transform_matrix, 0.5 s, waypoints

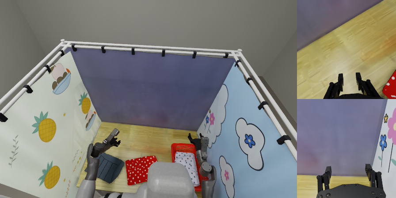R 493 -236 321, 99 7 -12, 8 -100 1, 72. L 455 354 198, 66 -29 -69, -49 -87 -10, 28. Camera -81 79 1283, 68 5 -73, 9 -100 2
right matrix: 0.119 0.075 0.990 0.493 0.021 -0.997 0.073 -0.236 0.993 0.012 -0.120 0.321; gripper: 0.072
left matrix: 0.573 -0.487 0.659 0.455 -0.407 -0.867 -0.288 0.354 0.712 -0.103 -0.695 0.198; gripper: 0.028

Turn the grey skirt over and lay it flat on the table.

right matrix: -0.184 0.006 0.983 0.516 0.000 -1.000 0.006 -0.249 0.983 0.002 0.184 0.509
left matrix: 0.377 -0.841 0.388 0.434 -0.808 -0.503 -0.305 0.385 0.452 -0.198 -0.870 0.175
